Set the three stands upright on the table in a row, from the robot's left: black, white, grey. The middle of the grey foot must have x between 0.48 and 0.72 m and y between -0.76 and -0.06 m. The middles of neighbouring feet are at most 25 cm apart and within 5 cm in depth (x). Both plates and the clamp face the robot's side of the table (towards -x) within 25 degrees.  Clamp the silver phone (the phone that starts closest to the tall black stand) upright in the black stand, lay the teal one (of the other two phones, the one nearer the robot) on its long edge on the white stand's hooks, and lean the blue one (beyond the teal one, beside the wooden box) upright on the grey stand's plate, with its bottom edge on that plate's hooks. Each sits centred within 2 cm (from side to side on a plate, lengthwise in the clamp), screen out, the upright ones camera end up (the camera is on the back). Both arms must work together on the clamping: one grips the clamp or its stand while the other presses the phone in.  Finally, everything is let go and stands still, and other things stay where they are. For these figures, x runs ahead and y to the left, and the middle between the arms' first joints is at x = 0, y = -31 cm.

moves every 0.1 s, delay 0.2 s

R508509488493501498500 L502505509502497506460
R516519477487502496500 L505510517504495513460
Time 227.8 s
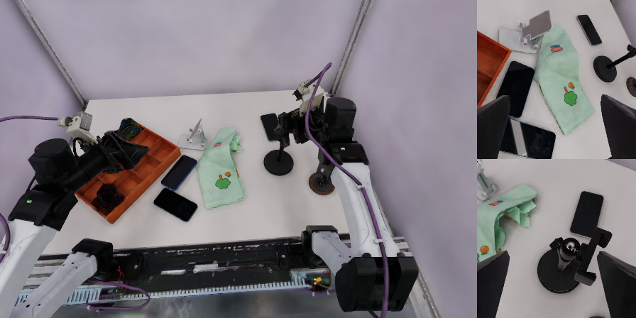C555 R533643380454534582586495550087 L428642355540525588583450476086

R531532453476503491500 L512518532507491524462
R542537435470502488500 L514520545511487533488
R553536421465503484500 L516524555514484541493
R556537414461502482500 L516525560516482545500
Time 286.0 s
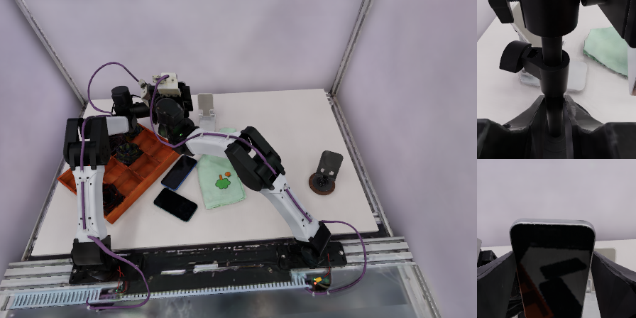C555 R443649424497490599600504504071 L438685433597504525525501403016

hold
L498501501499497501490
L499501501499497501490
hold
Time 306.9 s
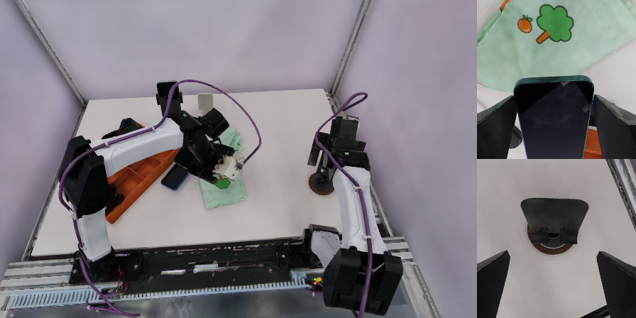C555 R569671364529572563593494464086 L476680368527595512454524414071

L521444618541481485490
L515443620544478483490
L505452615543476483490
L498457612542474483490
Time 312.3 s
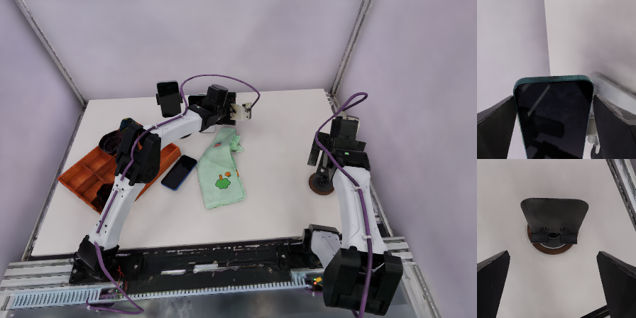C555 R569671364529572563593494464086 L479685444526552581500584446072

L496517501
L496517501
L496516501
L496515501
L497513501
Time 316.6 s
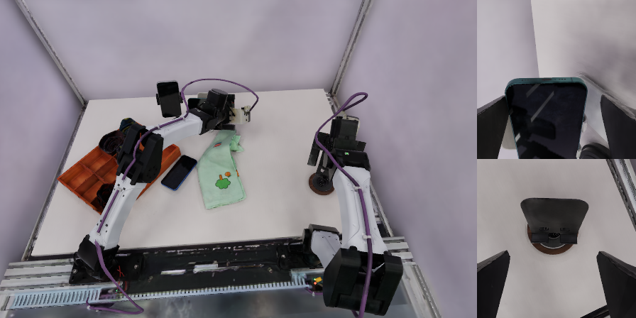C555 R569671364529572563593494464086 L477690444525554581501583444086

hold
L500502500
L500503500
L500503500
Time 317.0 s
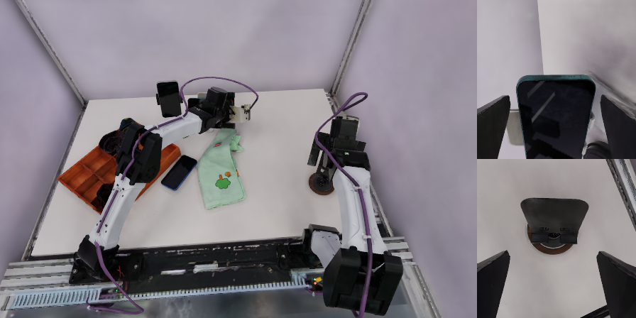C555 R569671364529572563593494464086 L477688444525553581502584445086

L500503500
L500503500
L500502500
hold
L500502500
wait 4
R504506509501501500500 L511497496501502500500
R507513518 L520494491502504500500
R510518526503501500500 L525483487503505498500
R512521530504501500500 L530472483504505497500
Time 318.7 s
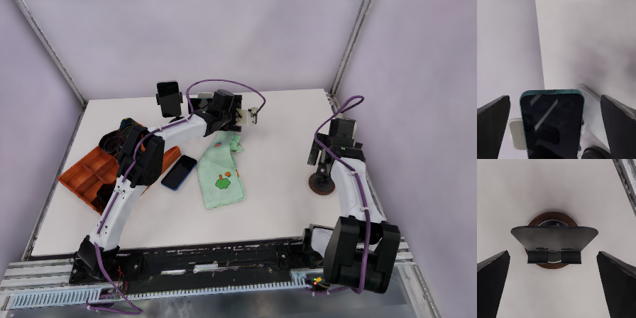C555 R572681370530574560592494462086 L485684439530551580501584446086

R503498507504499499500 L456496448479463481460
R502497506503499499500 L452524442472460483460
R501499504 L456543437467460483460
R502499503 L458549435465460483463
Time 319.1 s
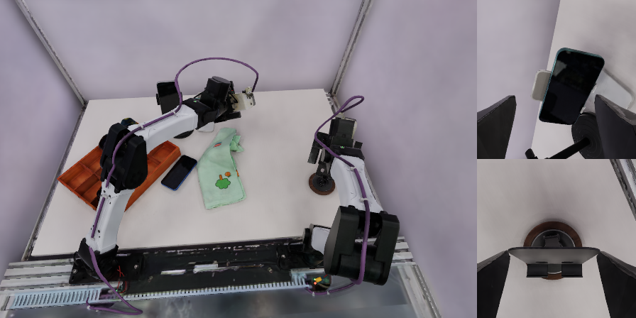C555 R573682372530574561592494462086 L478669430521552583530578444061

R501500503 L458544434465459483468
L458536434467458483483
L459529439470459483500
L459527443472461483500
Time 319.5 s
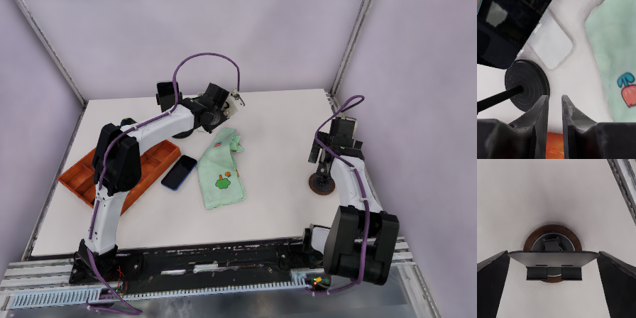C555 R574682373530572562592494462086 L469681413505573568561552439012

L458529459477466486500
L460531471481472489500
L470532482486480494500
L478533487488487499500
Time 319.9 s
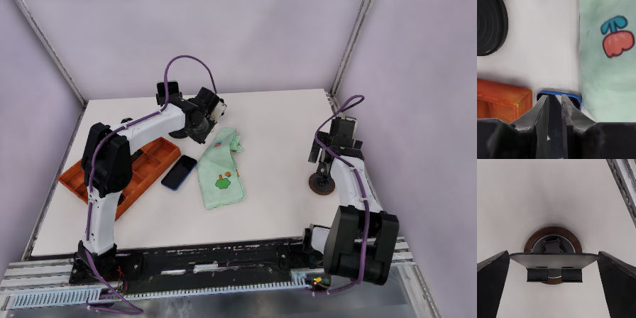C555 R574682373530572563592494462086 L459688399499587550585527454011

L488522491492492501500
L493516494495495501500
L493515494495496502500
L492515495495496503500
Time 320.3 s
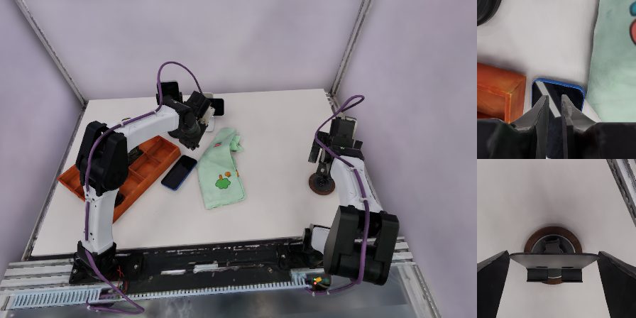C555 R574682373530572562592494462086 L454693397497590542590520462011

L493513496496496503500
L493513496496497503500
L493512497496497503500
L493512497496498503500
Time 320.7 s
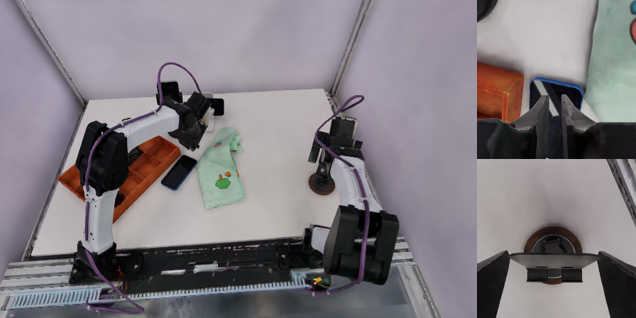C555 R574682373530572562592494462086 L454694396497591542591519463011

L493510497496498503500
L495504498498499502500
L498498500
L500495502
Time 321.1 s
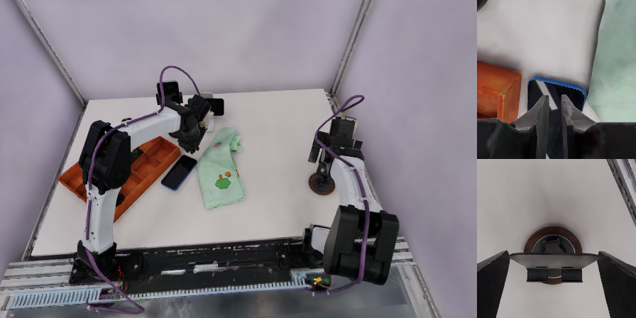C555 R574682373530572562592494462086 L453697395495592538591520465011

L500495502
L501495503
L501495503
L501495502
L501496502
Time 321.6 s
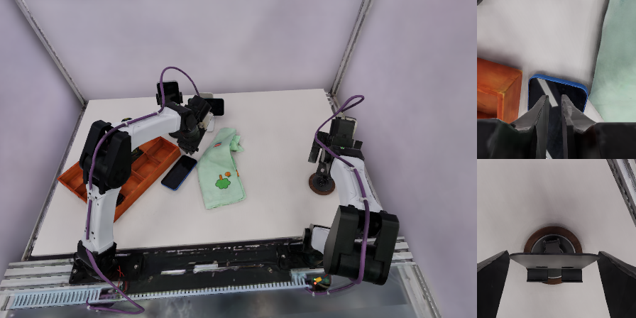C555 R574682373530572562592494462086 L452698395494593537591520465011

L502496502
L502496502
L502496502
L501496502
L501497501
L501497501
L501498501
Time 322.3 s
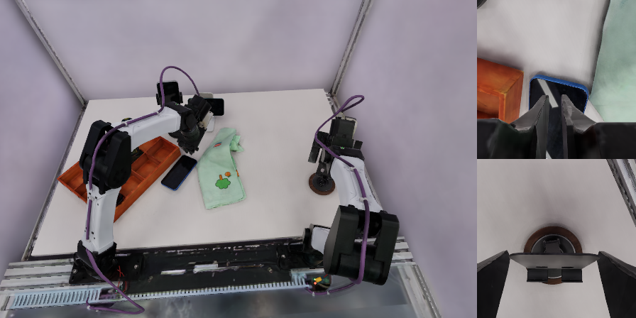C555 R574682373530572562592494462086 L452697395494592538591520465011

L501498500
R500500499500500500460
R500500499500500500460
R500500499500500500460
R500500500500500500460
R500500500500500500460
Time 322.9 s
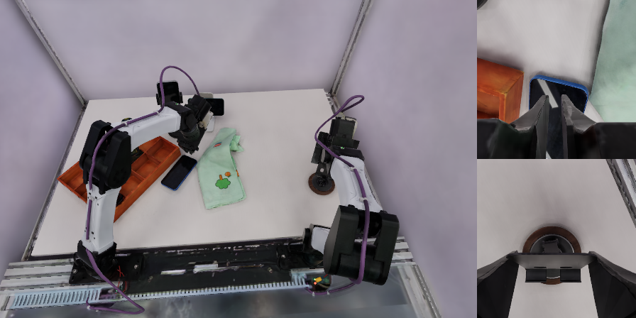C555 R574682373530572562592494462067 L452697395494592538591520465011

R500500500500500500460
hold
hold
hold
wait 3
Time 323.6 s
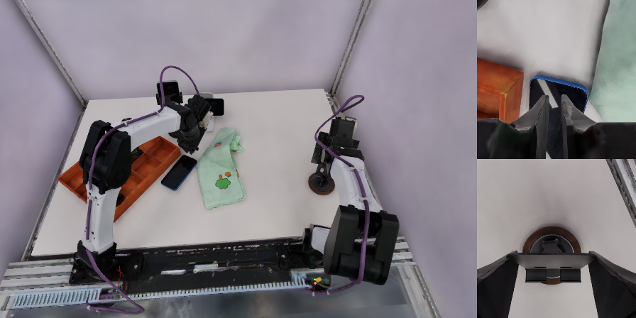C555 R574682373530572562592494462068 L452697395494592538591520465011

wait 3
R500486502502501500490
R500472504503502500490
R488462523506502500490
R476452543510501500490
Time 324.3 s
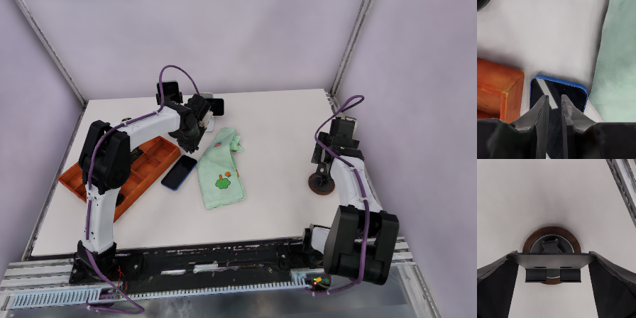C555 R574682373530572562592493462068 L452697395494592538591520465011

R459457565511499500490
R449468574510499500490
R447479573507499500490
R447483571506499499490
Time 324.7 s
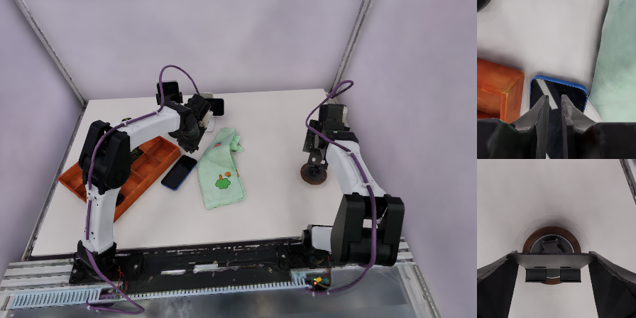C555 R564676383526573563594494468068 L452697396494592538592520465011

R449479572507499499490
R448476573508499499490
R447476572507497499490
R446479570505496499490
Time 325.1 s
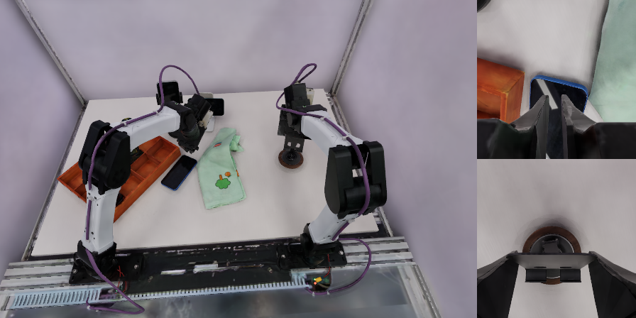C555 R545678402521576562597493476068 L452697396494592538592520465011

R446481568504495499490
R446482566504495499490
R446473571511497501490
R447465577517498504490
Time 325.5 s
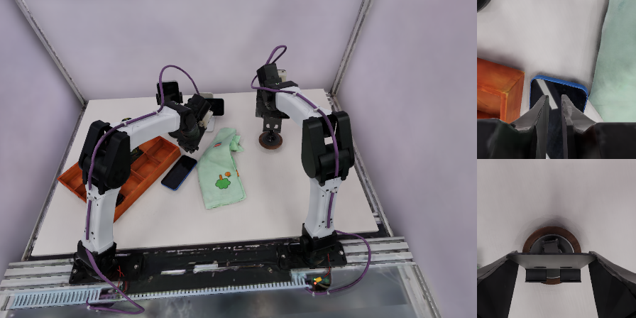C555 R526677424515576563599493485068 L452697396494592538592520465011

R465478555514500503490
R484493532510502501490
R502509504502503498490
R508514496498504497490
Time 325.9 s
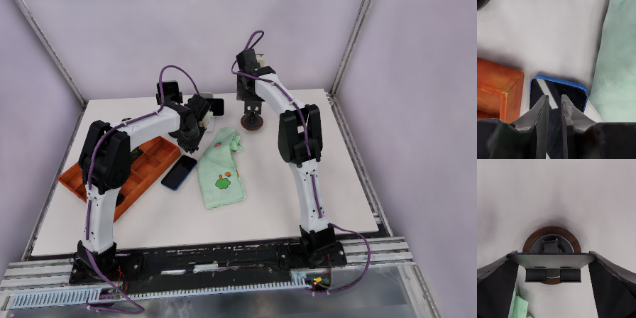C555 R511677444509571570599496490068 L452697395494592538591520465011

R506509499500504497490
R505501503502503498490
R505501503502503498490
R505501503502503498490
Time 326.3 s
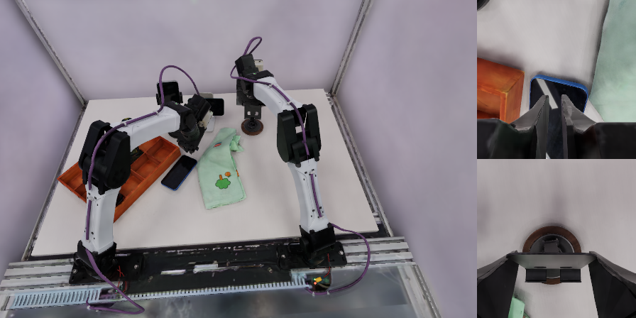C555 R511682442511574567599494490068 L452697395494592538591520465011

R504501502502503498490
R504501502502503499490
R504501502501503499490
R504501501501503499490
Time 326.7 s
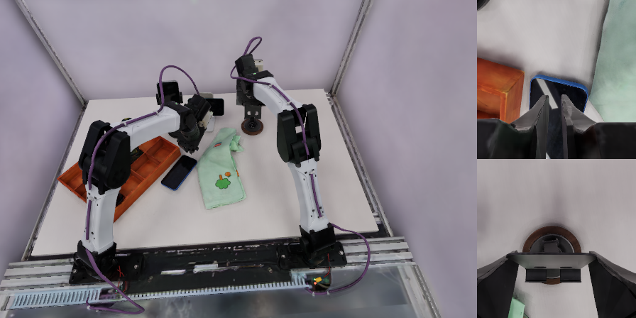C555 R511682443511573567599494490068 L452697395494592538591520465011

R504501500
R503501500
R503501500
R502501500
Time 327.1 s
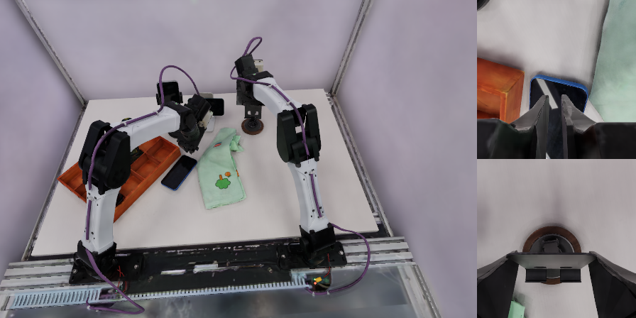C555 R511682443512572568599494489068 L452697395494592538591520465011

hold
hold
hold
R496496501501499501520 L501510505
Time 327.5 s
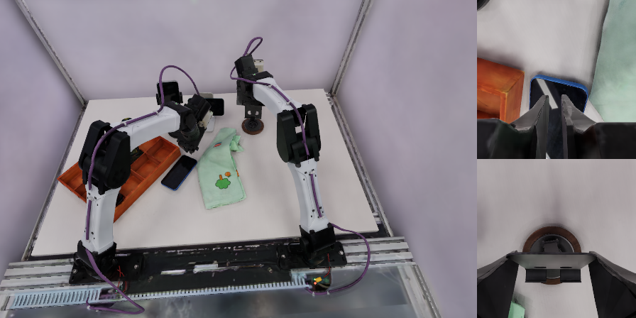C555 R512682443513572568599494487068 L452697395494592538591520465011

R492492502502498502520 L501520510501500500500
R490489502503498503519 L502526513
R489486503504497504500 L501533514
R490487500503498503500 L498536510
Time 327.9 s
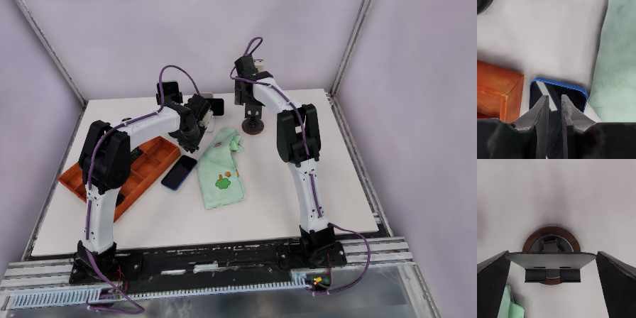C555 R512682443513572568599494487085 L453697397495592540592520466011

R491489497501499502500 L496535507497500502500
R490481490 L496526505
R490473482501499502500 L497519506499498500500
R485453478504495504500 L490519494497496502500
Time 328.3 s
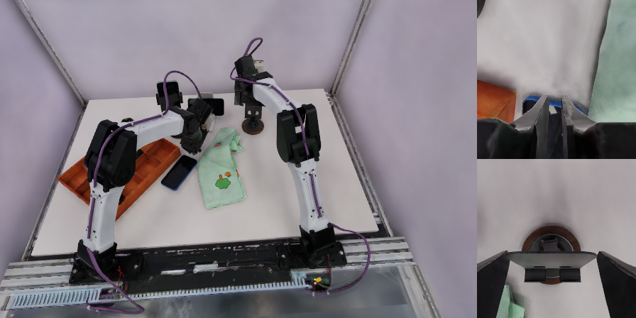C555 R512682443514572568599493487086 L454703399495591540592520465011

R481430477509492507500 L482520482495494503500
R494422464511489508500 L475521474493492504500
R508426451509488508500 L474512473495489503500
R526445433504486506500 L471513470494488504500
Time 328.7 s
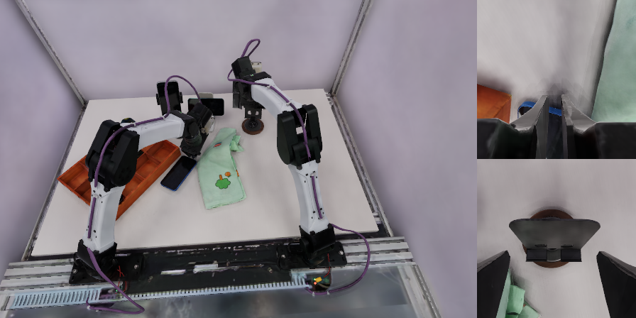C555 R510678436513573567599493488086 L453707397494592539592520466011

R534456431503485505500 L471514470494487504500
R541467430501484505500 L472513471494489504500
R542470431501484505500 L475512472494491504500
R540469434503483505500 L479509475493493504500
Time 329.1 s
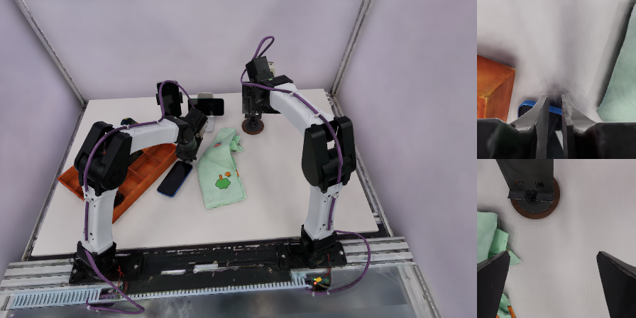C555 R520666414506574567600495496086 L448707391491591539594520474011

R538471432503483504500 L483505479493494504500
R537475437502486503500 L495493492495497500500
R536480444501488502500 L504482502497500497500
R528486460501492502500 L503476492498503493500
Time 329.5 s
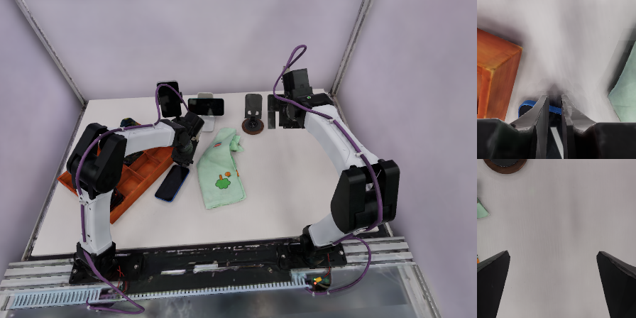C555 R538659392500573568600498502086 L446707387489592539595521478011

R520492471500494502500 L503470482499505489500
R506495485500493502500 L493475461497507488500
R496496493500492502500 L485482447496509488500
R491495497501492502500 L481491442494509489500
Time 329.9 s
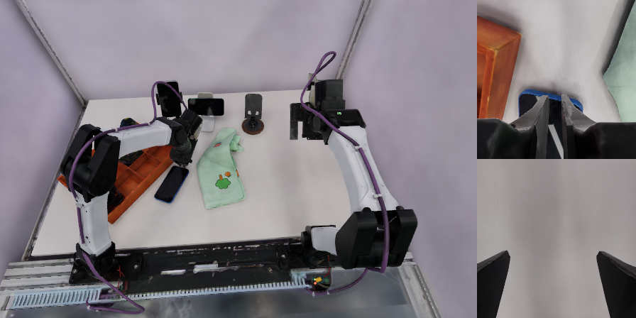C555 R551655380501573569600498500086 L446702383494593537596516476011

R491494499502493502500 L481496442494509490500
R491494499502493502500 L486497456496506492540
R491493500502493502500 L490498467497504493540
R492493500503494502500 L496499484498503495540
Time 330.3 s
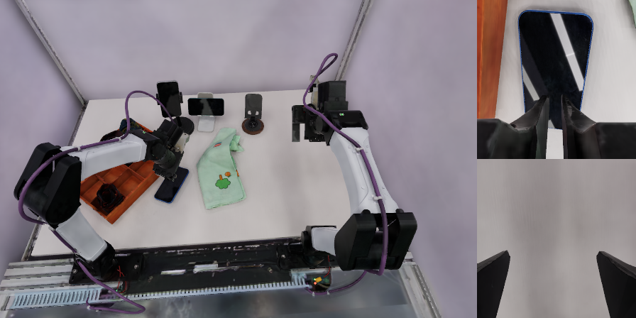C555 R551656379501574568600498502086 L438697364504594533595507469017

R494493500502496502500 L499501493498502497537
R496494500502498501500 L501502499499501498532
R498496501 L502502500499501498517
R500497502 L502502500
